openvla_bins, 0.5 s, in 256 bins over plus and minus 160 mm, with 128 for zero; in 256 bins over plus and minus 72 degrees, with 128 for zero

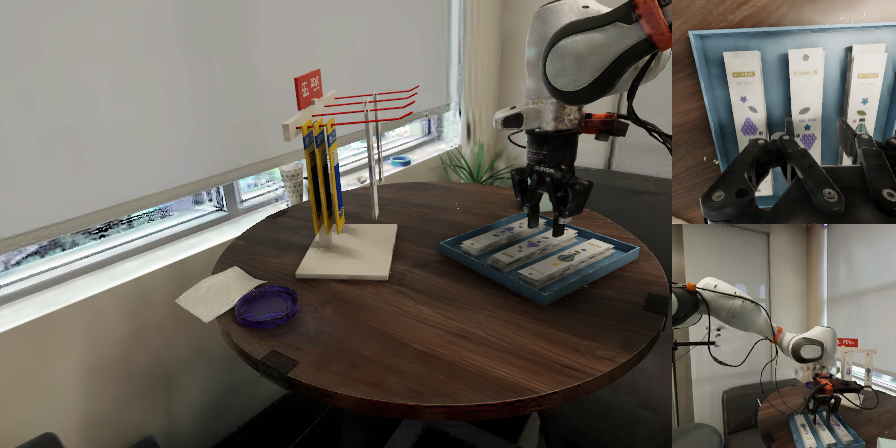R 357 4 758, 10 93 36, 45 28 -85, 47. Camera 386, -9 -91 -39

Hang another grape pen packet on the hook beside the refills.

129 132 129 128 125 127 136
